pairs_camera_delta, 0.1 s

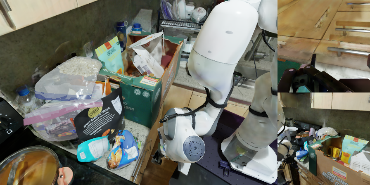R 93 274 745, -19 33 92, -48 79 -39, 87. Camera 727, 0 -73 -68

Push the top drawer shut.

done
